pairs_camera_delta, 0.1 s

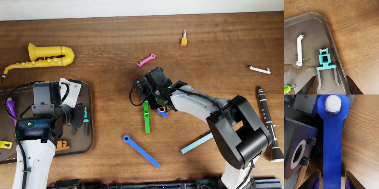R 58 15 931, -12 4 99, 93 -35 13, 28. L -211 45 751, 8 -13 99, 98 18 -6, 31. Camera 890, 0 -36 -93

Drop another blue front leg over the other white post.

R: position x=+0 y=-2 z=-3 rotation rx=+0.5 ry=+0.1 rz=-0.1 grip=-1 | L: position x=+0 y=+0 z=+0 rotation rx=+0.0 ry=+0.0 rz=+0.1 grip=+1
